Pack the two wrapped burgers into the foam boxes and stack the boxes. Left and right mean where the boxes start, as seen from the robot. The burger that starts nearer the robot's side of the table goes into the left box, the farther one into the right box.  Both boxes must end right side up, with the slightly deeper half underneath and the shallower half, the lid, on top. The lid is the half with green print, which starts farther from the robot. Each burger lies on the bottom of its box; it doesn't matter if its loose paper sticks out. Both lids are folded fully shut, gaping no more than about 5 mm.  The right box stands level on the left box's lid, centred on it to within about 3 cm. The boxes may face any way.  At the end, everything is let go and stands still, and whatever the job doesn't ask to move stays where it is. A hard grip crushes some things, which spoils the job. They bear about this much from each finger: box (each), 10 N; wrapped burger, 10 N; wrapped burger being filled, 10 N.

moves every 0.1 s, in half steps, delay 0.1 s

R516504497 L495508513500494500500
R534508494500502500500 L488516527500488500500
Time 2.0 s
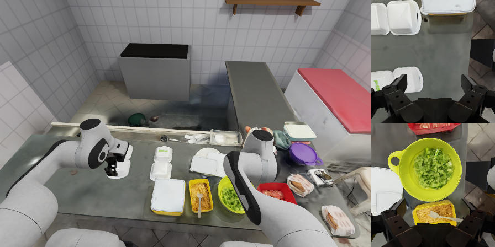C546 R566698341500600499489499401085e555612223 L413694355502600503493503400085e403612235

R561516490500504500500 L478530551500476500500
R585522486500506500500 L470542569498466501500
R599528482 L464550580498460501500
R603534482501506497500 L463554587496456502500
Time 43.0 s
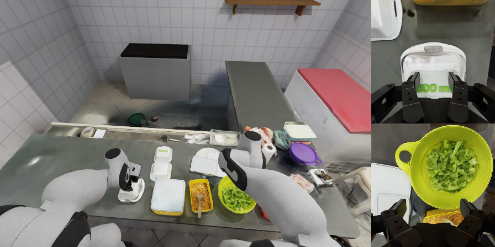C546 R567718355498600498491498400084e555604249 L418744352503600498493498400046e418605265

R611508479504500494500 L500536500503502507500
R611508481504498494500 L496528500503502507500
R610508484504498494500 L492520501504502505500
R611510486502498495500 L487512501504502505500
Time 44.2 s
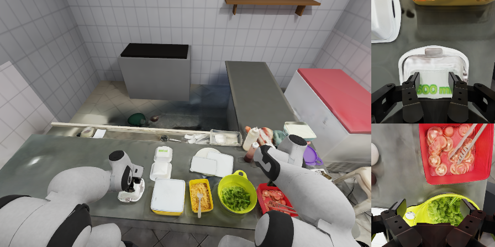C546 R611718351498600500491500400084e561604256 L420747353502600499493499400046e418605269

R612524498500500494500 L501438523502492504500e531508446
R613526500500500494500 L507444538502484504539
R612528503 L514454544502478504539
R611530505 L518466549501474502536
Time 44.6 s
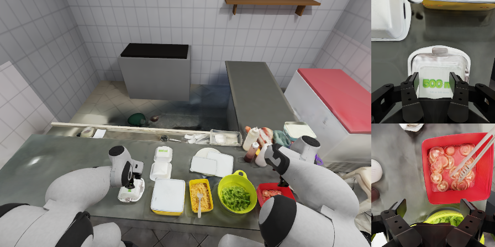C546 R626719351499600500491500400084e565604263 L421741357501600500498500400053e420605265

R609534511 L520480552499472503528
R608536513 L522492556496470502519
R605538517 L522500558496470502511
R604540519 L526506561496468500500
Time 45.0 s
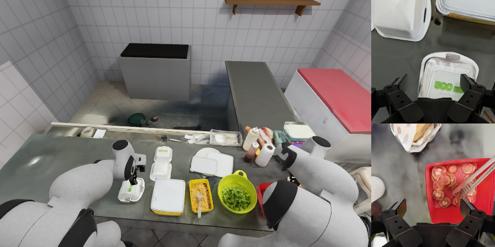C546 R640722353500600499492499400084e571606272 L424737364500600502513502401083e421605268

R604542521 L526506563496466500500
R603544524 L525506563497466499500
R605546523 L525506565497466499500
R606548525 L525506565497466499500
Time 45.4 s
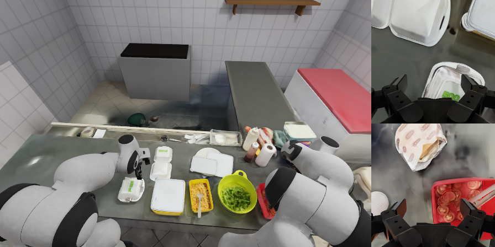C546 R653727356499600500492499400084e577610283 L428738371500600500530501405085e418605277

R605548523 L525506565499466498500
R606548525 L527506564499466498500
R606548525 L526506563499466498500
R603546524 L526506561499466498500
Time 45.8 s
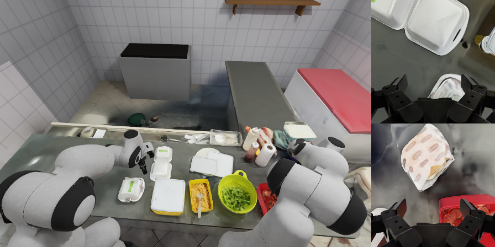C546 R666732359500600500492500400084e584616292 L431739379499600500547501412085e413606287

R576534516 L529506568498460496500
R547524508 L532506576498456496500
R522512501 L534508581497452497500
R508502499 L536508585497450499500
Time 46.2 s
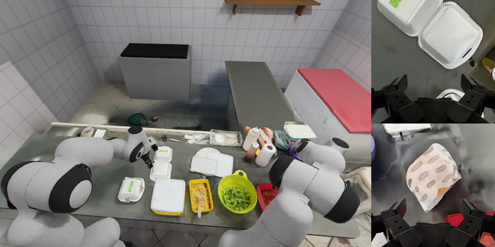C546 R677738362502600500492500400084e590622299 L435739388500600501564501423085e407608296

R504498494 L537510587496448500500
R502498490 L537512587496448500500
R502500490 L537512588496448500500
R501500491 L536510589496448502500
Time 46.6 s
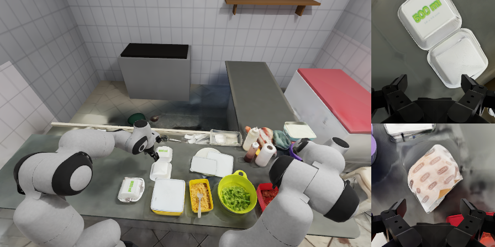C546 R677738363501600500491500400084e590622300 L441740399501600501582500443085e402613307

R498500496 L537510593498448501500
L536510596498448501500
R496498502 L537510597499450503500
L535510598497450503500
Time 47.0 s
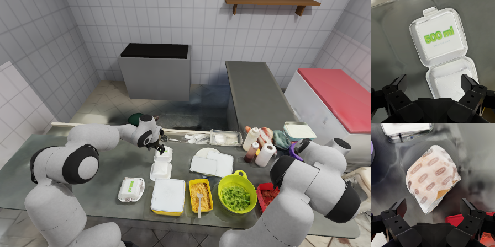C546 R678738362500600500491500400084e591622299 L446741411502600501594498467085e402619318

L533510594497456503500
L530510587497462503500
L524508577499470503500
L513506557500480504500
